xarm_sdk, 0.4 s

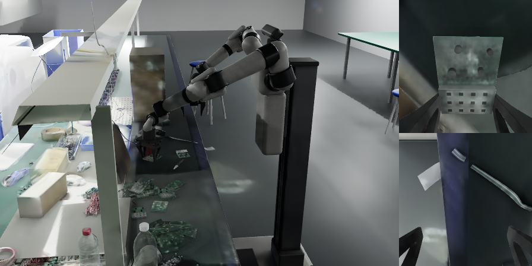R 301 -371 142, -1 2 -100, 100 1 -1, 89. L 529 18 69, 2 1 -100, -85 53 -1, 54. Camera 492 1795 828, -10 -93 -34, -99 11 0
right.set_servo_cartesian([301.4, -370.7, 142.3, -179.4, -1.2, 90.5])
right.set_gripper_position(844)
left.set_servo_cartesian([528.5, 17.9, 68.9, -179.3, 0.9, -121.8])
left.set_gripper_position(508)

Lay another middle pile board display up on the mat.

right.set_servo_cartesian([301.5, -370.8, 142.4, -179.4, -1.2, 90.6])
left.set_servo_cartesian([535.0, -2.7, 37.5, -180.1, 0.4, -129.9])
left.set_gripper_position(417)
